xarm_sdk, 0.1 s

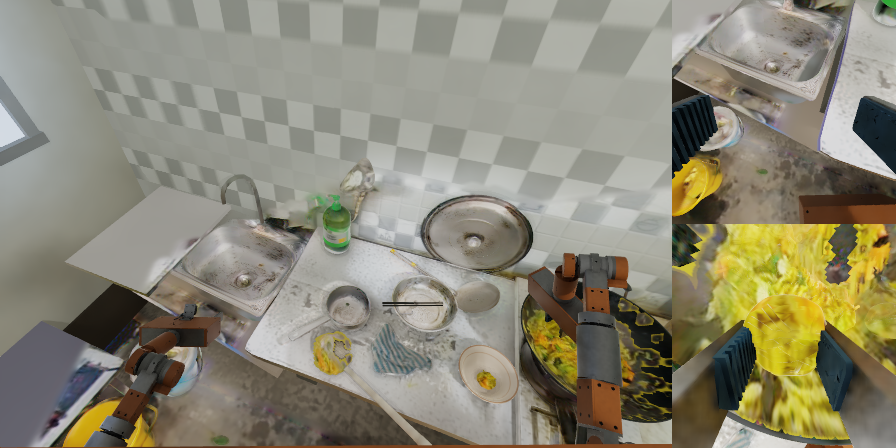R 458 -564 264, 5 -39 -92, -96 -28 6, 35. L 520 374 203, 72 -1 -69, -2 -100 0, 88. Base. Camera 57 0 1017, 72 0 -70, 0 -100 0
right.set_servo_cartesian([457.7, -563.5, 263.8, 176.1, -22.9, -72.5])
right.set_gripper_position(339)
left.set_servo_cartesian([519.9, 373.7, 203.3, -179.9, -46.1, -1.4])
left.set_gripper_position(850)
base.move(0.0, 0.0, 0.0)

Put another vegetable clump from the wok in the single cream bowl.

right.set_servo_cartesian([464.6, -479.1, 297.1, 181.8, -24.9, -74.0])
right.set_gripper_position(318)
left.set_servo_cartesian([519.9, 373.7, 203.3, -180.0, -46.1, -1.3])
